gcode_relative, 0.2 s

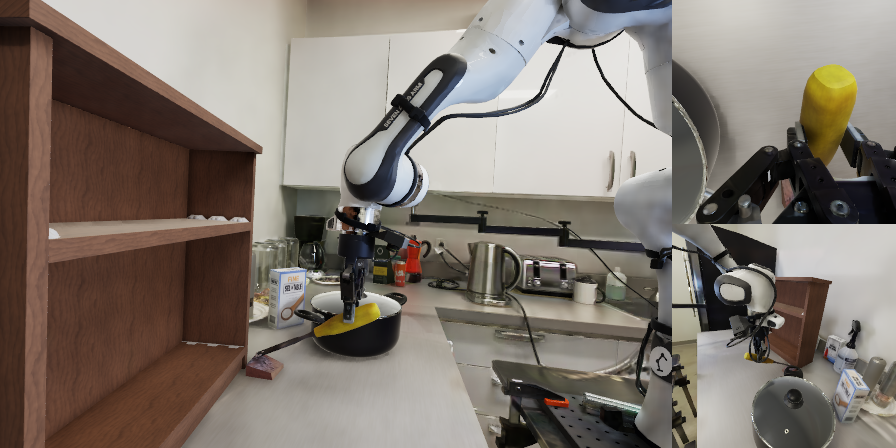R 511 -110 147, 1 9 -100, 9 99 9, 34. Camera 424 530 354, 19 -98 -4, -98 -20 5

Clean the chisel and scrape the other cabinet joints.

G91 G1 X-11.7 Y0.4 Z-1.7 A0.0 B-0.2 C0.0 S0.4
